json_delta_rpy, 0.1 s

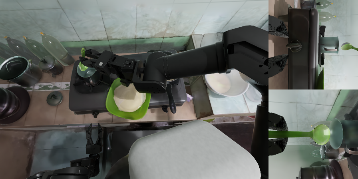R 481 288 442, 45 85 -28, -88 47 0, 16. L 207 315 92, 100 5 0, 5 -100 0, 42. Camera 158 67 911, 33 -1 -95, -2 -100 0

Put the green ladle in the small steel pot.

{"right": {"position": {"x": -0.3, "y": -0.6, "z": -19.8}, "rotation": {"roll": -0.4, "pitch": -0.2, "yaw": 0.2}, "grip": 0.00}}
